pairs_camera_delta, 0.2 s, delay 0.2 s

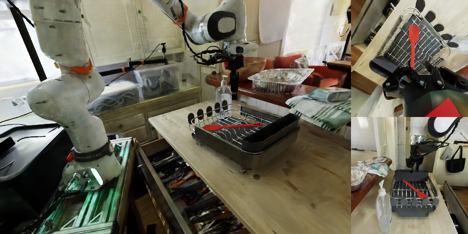R 251 -92 731, 15 90 40, 29 -43 85, 50. Camera 494, -11 -90 -43

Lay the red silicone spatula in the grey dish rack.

position x=-1 y=+2 z=+5 rotation rx=+1.6 ry=-1.3 rz=+1.7 grip=-1
